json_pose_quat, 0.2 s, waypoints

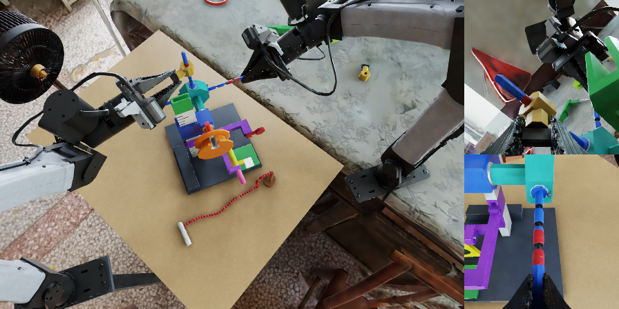R 295 -131 163, -4 87 -49, 100 3 -2, 8. L 275 26 253, 28 -96 10, -62 -26 -74, 21. Camera -83 15 709, 36 -10 -93, -32 -95 -2
{"right": {"position": [0.295, -0.131, 0.163], "rotation": [0.369, -0.604, -0.617, -0.343], "gripper": 0.008}, "left": {"position": [0.275, 0.026, 0.253], "rotation": [0.165, 0.327, -0.587, 0.722], "gripper": 0.021}}

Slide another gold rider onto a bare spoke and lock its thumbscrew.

{"right": {"rotation": [0.367, -0.601, -0.621, -0.344], "gripper": 0.005}, "left": {"position": [0.277, 0.027, 0.260], "rotation": [-0.013, 0.186, -0.641, 0.744], "gripper": 0.009}}
